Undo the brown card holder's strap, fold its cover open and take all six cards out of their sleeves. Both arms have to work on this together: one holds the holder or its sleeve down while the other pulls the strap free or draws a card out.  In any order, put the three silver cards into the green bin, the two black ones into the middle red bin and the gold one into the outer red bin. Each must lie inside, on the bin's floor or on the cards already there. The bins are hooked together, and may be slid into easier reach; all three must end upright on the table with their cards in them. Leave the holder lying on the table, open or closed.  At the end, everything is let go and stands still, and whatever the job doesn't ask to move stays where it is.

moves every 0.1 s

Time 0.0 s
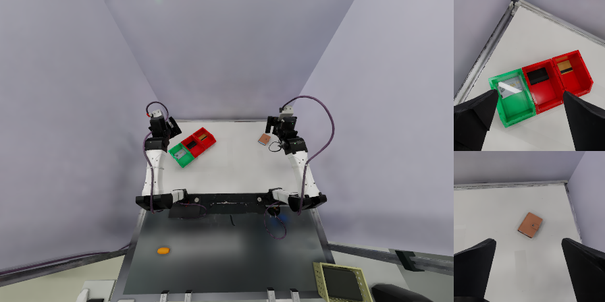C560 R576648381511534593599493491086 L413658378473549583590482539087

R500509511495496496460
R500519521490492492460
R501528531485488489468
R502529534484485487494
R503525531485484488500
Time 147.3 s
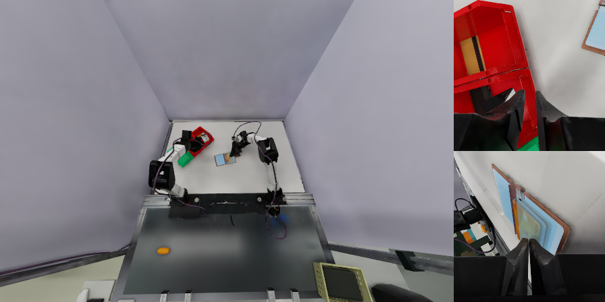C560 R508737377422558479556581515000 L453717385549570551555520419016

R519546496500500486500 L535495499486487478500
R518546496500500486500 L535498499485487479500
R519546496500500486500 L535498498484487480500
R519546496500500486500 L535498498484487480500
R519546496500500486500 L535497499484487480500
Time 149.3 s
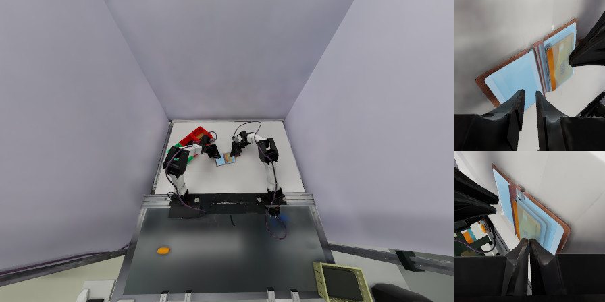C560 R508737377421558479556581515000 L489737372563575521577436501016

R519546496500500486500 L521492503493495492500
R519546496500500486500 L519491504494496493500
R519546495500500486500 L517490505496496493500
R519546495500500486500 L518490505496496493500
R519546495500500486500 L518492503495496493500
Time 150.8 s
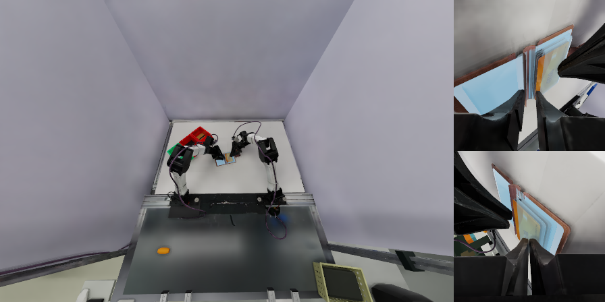C560 R508737377421558479556581515000 L497738371566573516570432521016

R519546496500500486500 L503495502
R519546495500500486500 L500496500
R518546496500500486500 L500498499
R519546495500500486500
R519546496500500486500
R519546496500500486500
R519546496500500486500
R519546495500500486500 L499499500500500500494
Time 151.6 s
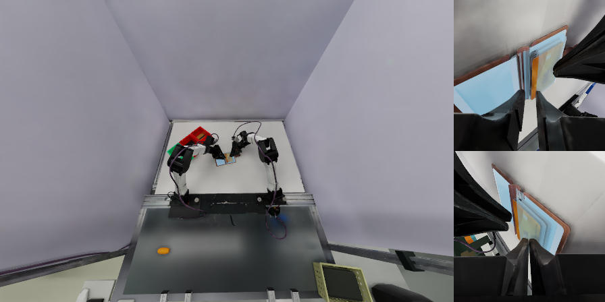C560 R508737377421558479556581515000 L497737372567573516570431520016

R518546495500500486500 L499499500500500500494
R519546496500500486500 L499499500500500500495
R519546496500500486500
R519546496500500486500
R518546495500500486500
R518546496500500486500
R519546496500500486500
R519546496500500486500
R519546496500500486500
R519546496500500486500
R519546495500500486500
R519546495500500486500
R518546496500500486500
R518546496500500486500 L502501501
R519546496500500486500 L504503501
R519546496500500486500 L504503502
R519546495500500486500 L505505502500501500500
R519546496500500486500 L507508503
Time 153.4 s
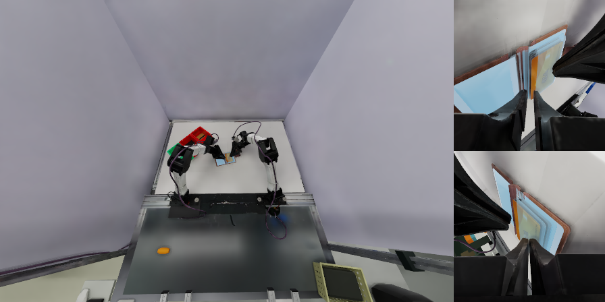C560 R508737377421558479556581515000 L498737372567572516570431520010

R518546495500500486500 L506508502
R519546495500500486500 L504511501
R519546496500500486500 L502512500
R519546496500500486500 L502511500
R519546496500500486500 L502510501
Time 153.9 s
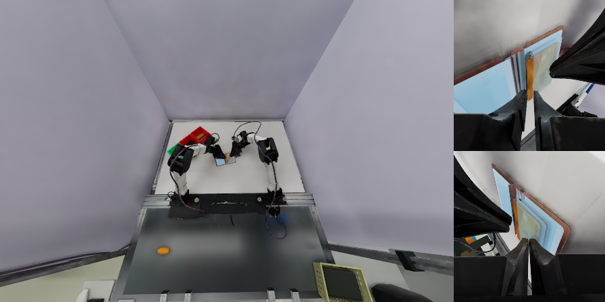C560 R508737377421558479556581515000 L499737372567572516570431519010

R519546495500500486500 L502510501
R518546495500500486500 L502509500
R519546496500500486500 L501505500
R519546496500500486500
R519546496500500486500
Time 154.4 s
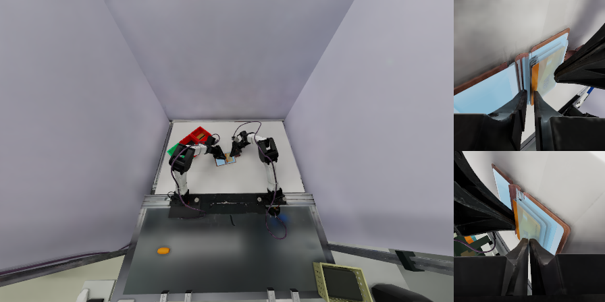C560 R508737377421558479556581515000 L499739372567573515570431519010

R519546495500500486500
R519546496500500486500
R519546496500500486500
R519546495500500486500 L501500500
R519546495500500486500 L502500500499501500500
R519546495500500486500 L502500500
R519546496500500486500
R519546496500500486500
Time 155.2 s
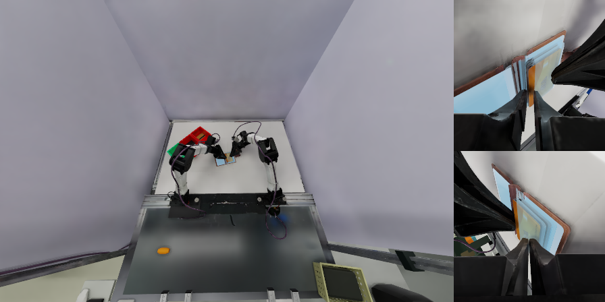C560 R508737377421558479556581515000 L500739373567572515570431518010

R519546496500500486500 L500502498
R519546495500500486500 L500502498
R518546495500500486500 L500501498
R519546495500500486500 L500500498
R519546496500500486500
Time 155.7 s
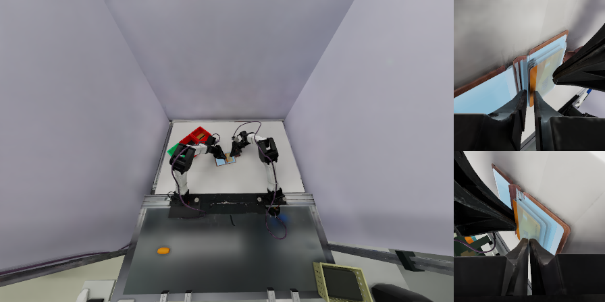C560 R508737377421558479556581515000 L500739373567573514570431519010

R519546496500500486500
R519546496500500486500
R519546495500500486500
R519546495500500486500 L500500500501500500490
R519546496500500486500 L500500500501500500490
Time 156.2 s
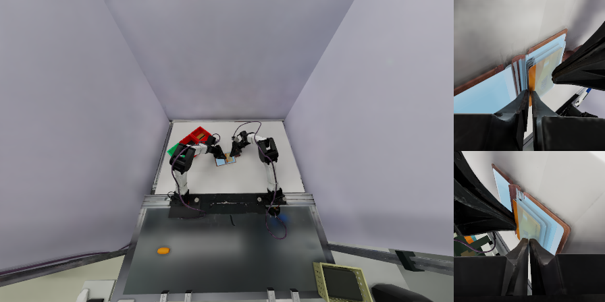C560 R508737377421558479556581515000 L500739372568572514570431519005

R518546496500500486500
R519546496500500486500
R519546496500500486500
R519546495500500485500
R518546495500500485500
R519546495500500486500
R519546496500500486500
R519546496500500486500
R519546495500500486500
R518546495500500485500
R518546495500500486500
R519546496500500486500
R519546496500500486500 L497500499
R518546496500500486500 L494500499
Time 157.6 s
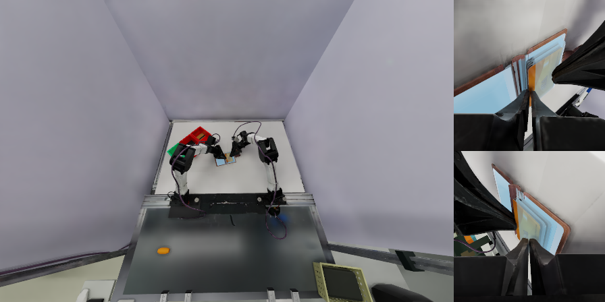C560 R508737377421558479556581515000 L500739372568572514570431519004

R518546495500500486500 L492499498
R519546496500500486500 L490499498
R519546496500500486500 L487499496
R519546496500500486500 L484499494
R518546495500500485500 L481499493
